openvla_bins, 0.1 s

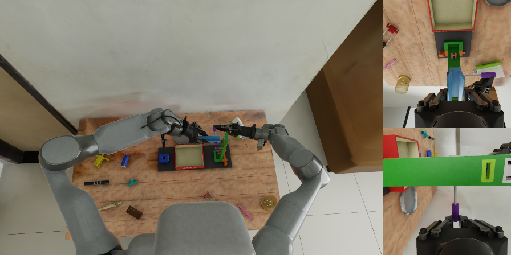R 121 -2 1225, -98 -15 16, -8 -45 -89, 13. L 72 54 1116, 66 30 69, -5 -90 44, 30. Camera 1272, 0 -44 -90

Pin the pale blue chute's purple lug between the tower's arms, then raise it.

128 128 128 128 128 128 0 129 129 130 128 128 128 0
